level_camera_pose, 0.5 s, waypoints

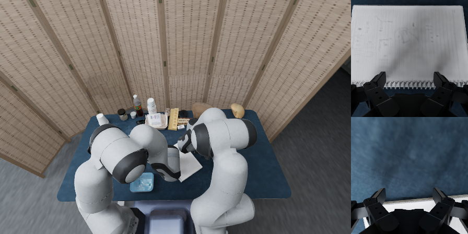R 112 1055 564, 3 100 2, 47 0 -88, 85. L -30 1050 434, 35 91 22, 55 -1 -84, 85. Camera 1082, -1 77 63, 100 1 0
R528764391503600502547500412085 L492763358535591522555499416085

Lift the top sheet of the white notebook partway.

R527765391503600502548500412085 L492763359535591523555499417085
